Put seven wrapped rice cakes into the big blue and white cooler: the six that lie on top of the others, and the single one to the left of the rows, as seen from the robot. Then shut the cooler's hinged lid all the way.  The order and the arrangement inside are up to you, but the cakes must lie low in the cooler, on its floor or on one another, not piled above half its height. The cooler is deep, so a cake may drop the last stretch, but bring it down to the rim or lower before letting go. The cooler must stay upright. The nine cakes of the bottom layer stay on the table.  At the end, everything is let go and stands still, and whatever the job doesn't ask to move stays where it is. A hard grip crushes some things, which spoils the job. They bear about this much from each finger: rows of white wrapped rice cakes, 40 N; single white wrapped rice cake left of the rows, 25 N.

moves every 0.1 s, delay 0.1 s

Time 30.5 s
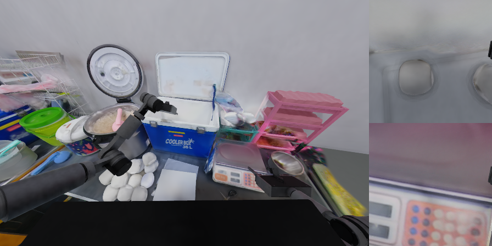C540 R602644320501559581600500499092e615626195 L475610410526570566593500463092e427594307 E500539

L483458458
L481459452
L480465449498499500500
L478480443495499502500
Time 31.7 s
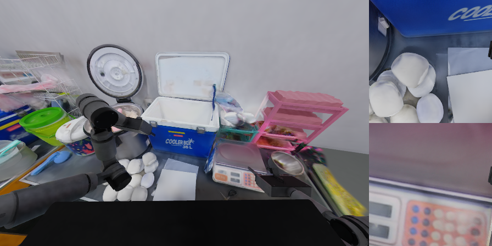C540 R602644320501559581600500499092e615626195 L443612347512588545597498476092e425610297 E500539

L463552474490493501500
L462552474490492501500
L462553475490492502500
L460551476491493502500
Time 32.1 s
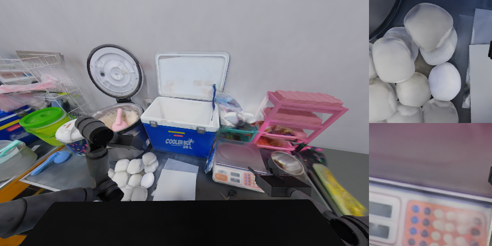C540 R602643320501559581600500499092e615626195 L426637335506595532599498489092e414625284 E500539

L457548476491493502500e478525464
L452543477490492501500e478519468
L450540478490492501500
L453532482492493502500
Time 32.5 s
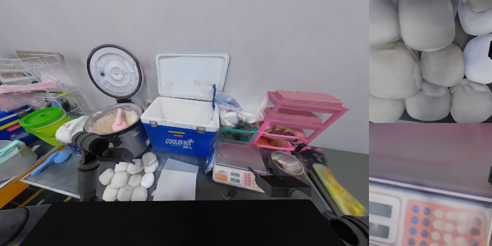C540 R602644320501559581600500499092e615626195 L408653327502598521600498499092e406633273 E500539

L457525485493494501500
L476512493496497500500
L493503498
hold
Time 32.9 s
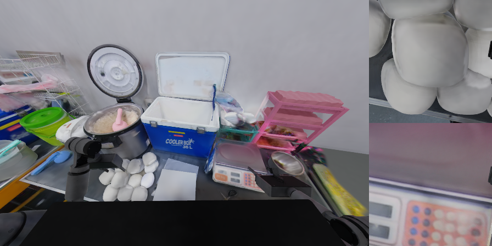C540 R602644320501559581600500499092e615626195 L397660323500599514600500505092e399635266 E500539

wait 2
L501514494
L501529488499500501500
L500529488
L500523493
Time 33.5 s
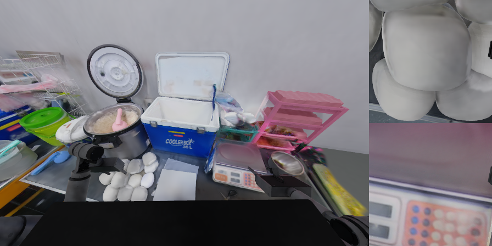C540 R602643320501559581600500499092e615626195 L398668320500599514600500505092e399638260 E500539

L500519496
L500518497
L499517499
L499517499
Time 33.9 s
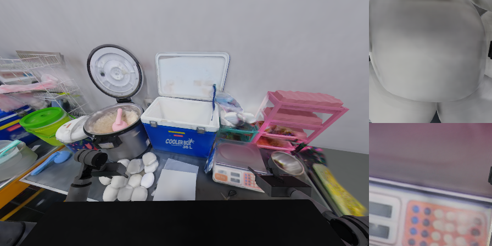C540 R602643320501559581600500499092e615626195 L397677319499599514600500505092e398640253 E500539

L500510500500500500492
L500503500500500500492
L500500499500500500484
L500500499500500500484
